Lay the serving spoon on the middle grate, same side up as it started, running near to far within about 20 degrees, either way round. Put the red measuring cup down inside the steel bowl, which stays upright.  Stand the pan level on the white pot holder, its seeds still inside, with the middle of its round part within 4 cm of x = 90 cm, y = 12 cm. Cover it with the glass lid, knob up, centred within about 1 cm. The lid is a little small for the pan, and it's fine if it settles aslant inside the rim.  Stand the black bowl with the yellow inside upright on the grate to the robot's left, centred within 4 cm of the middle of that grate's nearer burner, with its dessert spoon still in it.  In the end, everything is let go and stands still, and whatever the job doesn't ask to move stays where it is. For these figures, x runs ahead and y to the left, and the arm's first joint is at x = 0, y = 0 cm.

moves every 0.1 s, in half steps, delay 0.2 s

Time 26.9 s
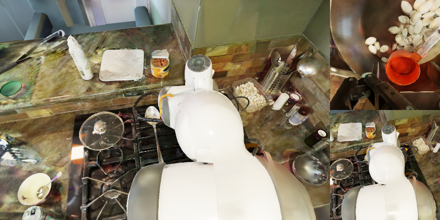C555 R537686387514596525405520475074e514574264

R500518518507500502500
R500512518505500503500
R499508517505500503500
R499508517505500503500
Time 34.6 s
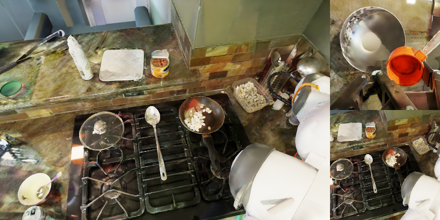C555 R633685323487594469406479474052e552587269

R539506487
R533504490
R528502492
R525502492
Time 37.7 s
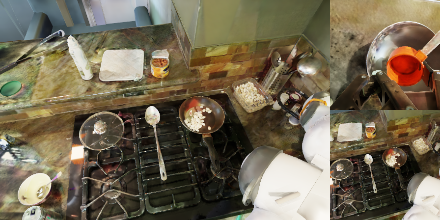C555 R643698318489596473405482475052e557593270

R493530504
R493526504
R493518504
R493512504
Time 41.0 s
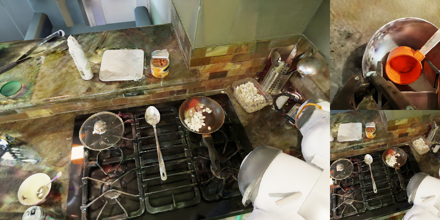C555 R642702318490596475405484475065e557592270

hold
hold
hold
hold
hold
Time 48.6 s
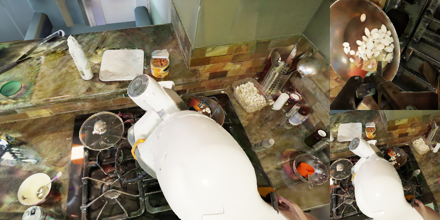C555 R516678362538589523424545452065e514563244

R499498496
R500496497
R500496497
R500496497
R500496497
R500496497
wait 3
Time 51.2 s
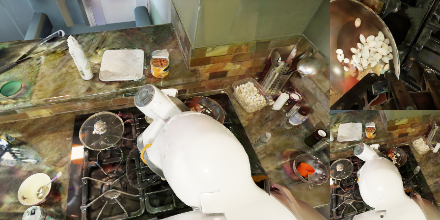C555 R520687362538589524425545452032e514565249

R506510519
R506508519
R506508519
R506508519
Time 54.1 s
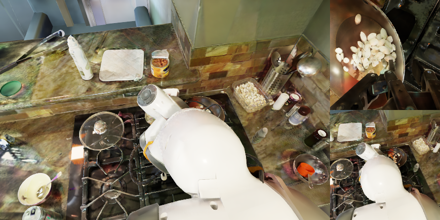C555 R521689364538589524425545452025e514566252

R500500500500500500480
R500500500500500500490
hold
hold
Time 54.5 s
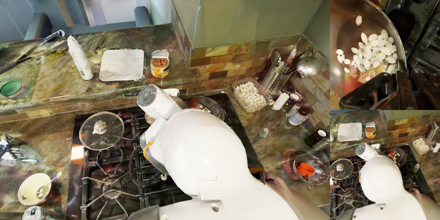C555 R521689364538589525425546452004e514566251

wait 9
R500472500
R500444500
R487404498
R475364495499494498496
R453342498499488498496
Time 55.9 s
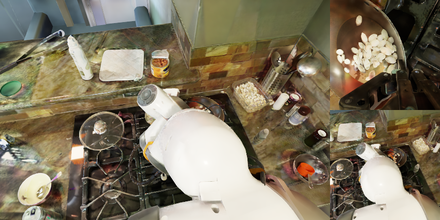C555 R520685363538589524424545453004e514564248

R436334499500484497496
R422340504500480497496
R413352506499478498496
R407362517497476497496
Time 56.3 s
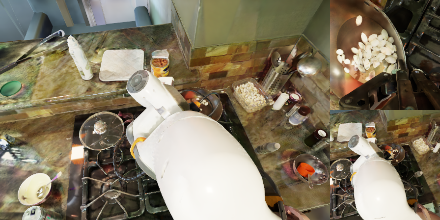C555 R510665362537589527427546449004e514561239

R403370525496474498496
R398378538496472498496
R394384549496470498496
R401400556497470497496
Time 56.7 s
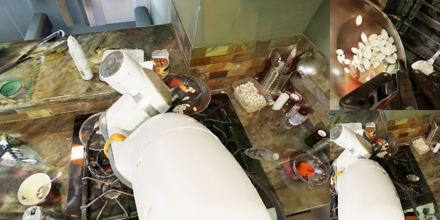C555 R497651363534589530432546442004e513560234

R407418564497472497496
R415434567496474498496
R419448575496474498496
R420452582496474498496
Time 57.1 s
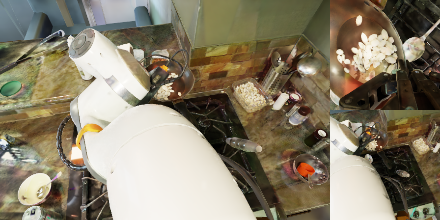C555 R482639369530589535442546433004e510561237

R420456585496472498496
R417460587497472500496
R416466590497472500496
R419470590497472500496
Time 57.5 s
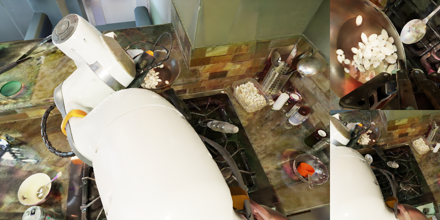C555 R473636376527589538449546427004e507563244

R419478593496472498496
R419484596497472497496
R420490597499472498496
R422502596499474498496
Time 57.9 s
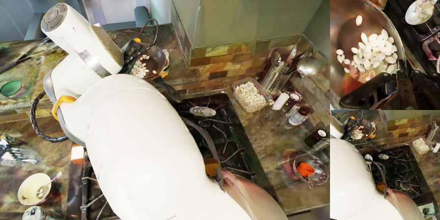C555 R461635387522589540459546421004e503569254

R426512595499474498496
R430516594499474498496
R438532587500476500496
R446542581500478500496
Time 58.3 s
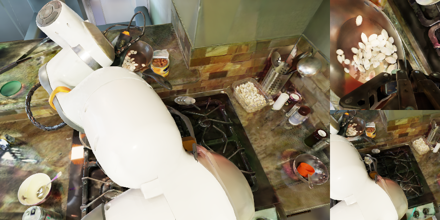C555 R452639396518589541467545417004e499575262

R452548573501482502496
R460530564504484502496
R469526553504488502496
R477518544507490502496
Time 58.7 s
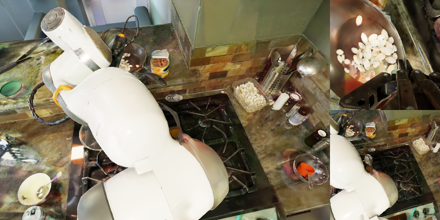C555 R447649402516590540473543414004e496582270

R483514538507490502496
R486510536508492501496
R489504533507492499496
R492502531507492499496
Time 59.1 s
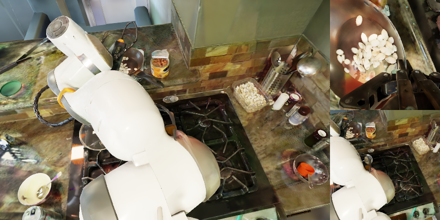C555 R445655404515591540474542413004e495585273

R493498529507494499496
R495498531508494501496
R495500528508494501496
R497506527507494499496
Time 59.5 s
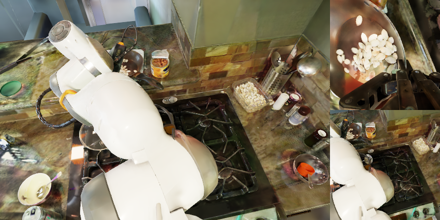C555 R444657404514591540475542413004e494586274

R498506525507494499496
R498506523507496499496
R500504521507496499496
R498504520504496499496
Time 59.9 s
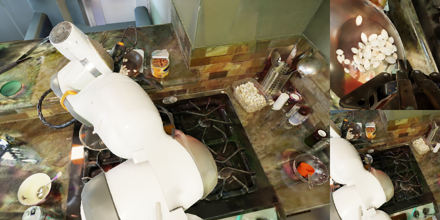C555 R444658405514590541475543413004e494587274

R500502518504496499496
R500502518504496499496
R499502517
R499500514
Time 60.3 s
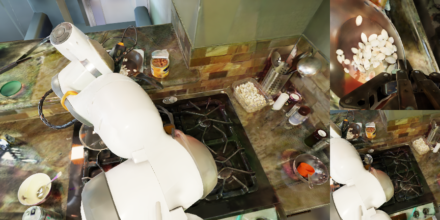C555 R444658406514590542476544414004e494587274

R498500510
R497498505
R497496505
R495496504
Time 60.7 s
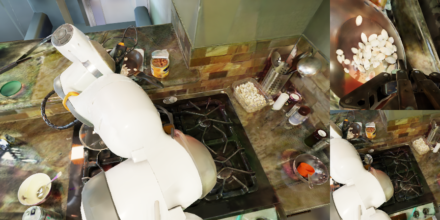C555 R444659407514589543477545414004e494587274

R497496503
R498496501
hold
hold
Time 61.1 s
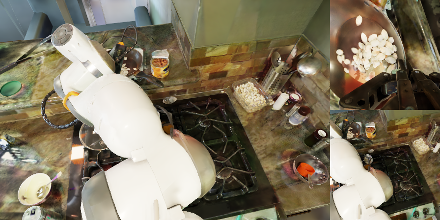C555 R444659408514589543477545414004e494588275

R500496497
R500496497
R500496497500502500536
R500496497500502500536
R500498497500502500535
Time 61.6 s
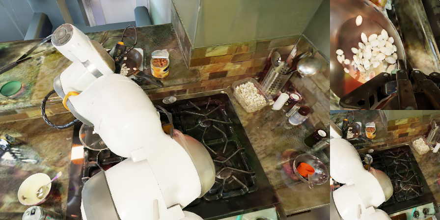C555 R444659408514589543478545414005e494588275

R503506495497502500526
R506512492497502500517
R506512492497502500508
R505512490
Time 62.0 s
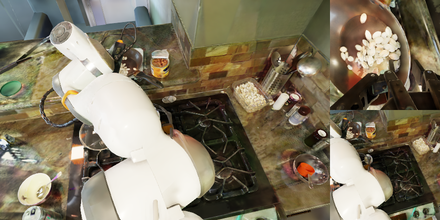C555 R443657409513589544477546414040e493588275

R503512492
R502508493
R500504494
hold
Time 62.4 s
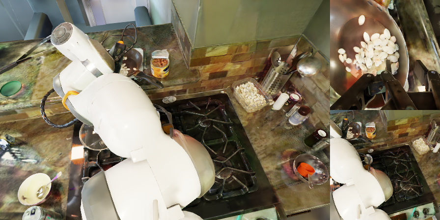C555 R444658408514589543478546414041e493588275

hold
hold
hold
hold
hold
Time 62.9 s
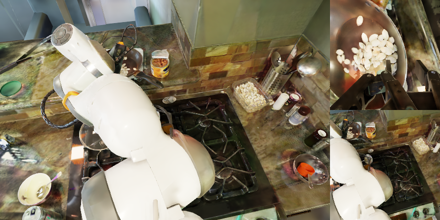C555 R444659408514589543477545414041e493588275

hold
R497476487500500500526
R493454477500500500526
R490434464497504505524
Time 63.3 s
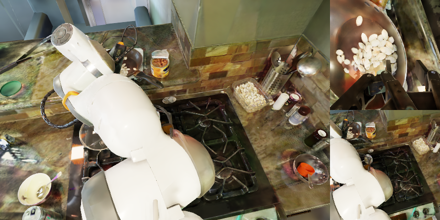C555 R444657408514589543476545414047e494587274

R487422451495508510514
R483442443491514521505
R482468442491520529500
R481502435490524535500
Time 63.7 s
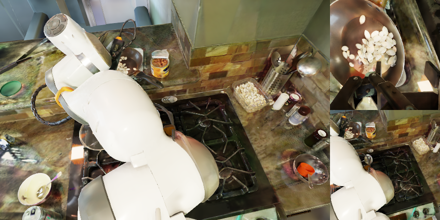C555 R441648403510590542471543414066e495583271

R481526432493526538500
R477542427498526541500
R476552423501526541500
R484540438502518530500
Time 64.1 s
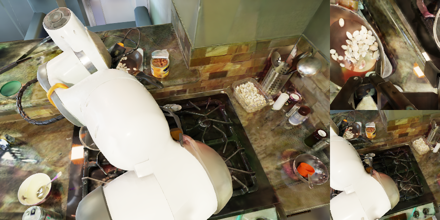C555 R438649394499593536453532418066e498578266

R488540434503518529500
R487540432503520531500
R487534442505516527500
R489540435503518529500
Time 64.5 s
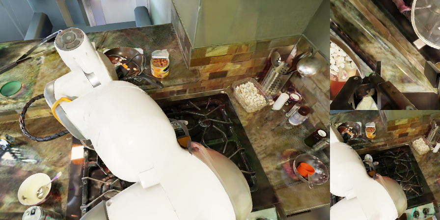C555 R434657385488592537440523424066e500573260

R490544433502520530500
R490536443502518527500
R492536441502518524500
R493530446502516524500
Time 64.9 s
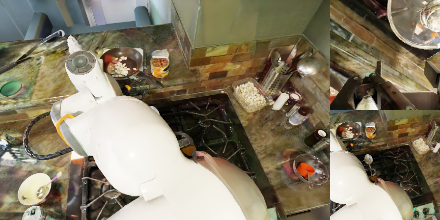C555 R433664376479590538429513430066e502569255

R493528448503514521500
R495518460502510517500
R495512467503508513500
R493506474503504510500
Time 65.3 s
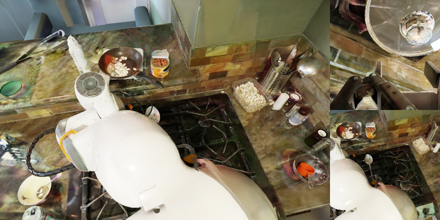C555 R432671367473588539422504437066e503567252

R492504478505504509500
R490502482505502506500
R490500485505502506500
R490498488505500506500
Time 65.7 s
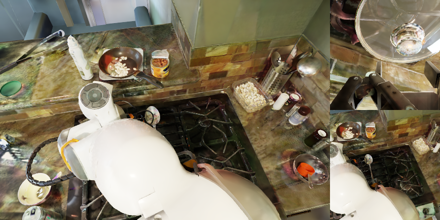C555 R432674364471587539421501439066e503567250

R487498488505500506500
R487498488504500505500
R489494493504500505500
R489490499
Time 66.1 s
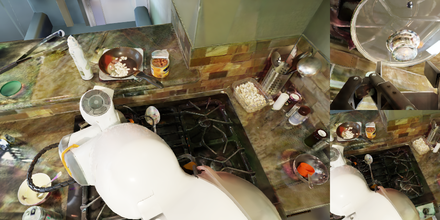C555 R432675361471587539420500440066e504566250

R489488502505498503500
R487488503505498503500
R488488505505498503500
R488488505505498503500
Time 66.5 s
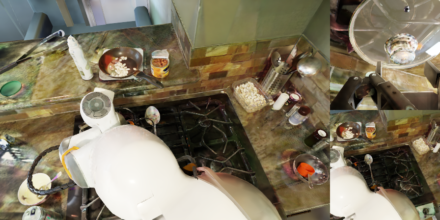C555 R432676361470587540420500441066e504566249

R490490503
R494494502
R498496501
hold
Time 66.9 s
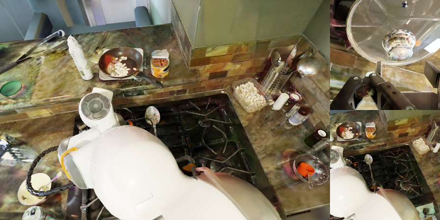C555 R430674361469586541420500440066e504566249

hold
hold
hold
hold
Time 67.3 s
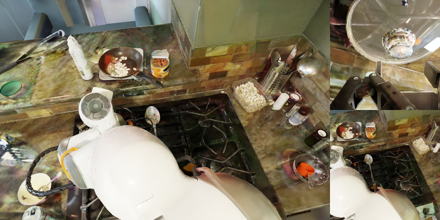C555 R431674361469586541420500440066e504566250

R498516504
R498530507
R497540508
R495544512
R493542516
R493538516
R490532516
